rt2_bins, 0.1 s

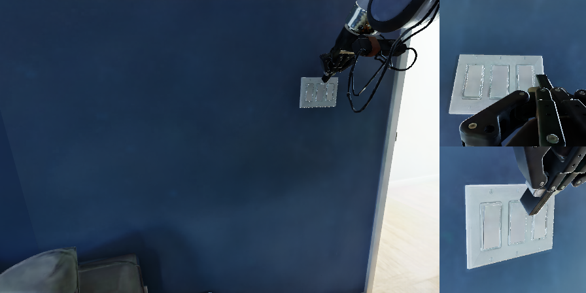R 639 -130 442, 65 -20 -73, 29 96 0, 0. Camera 182 572 397, 84 -50 -23, -52 -85 -4

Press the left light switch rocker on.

0 130 127 128 128 127 128 254
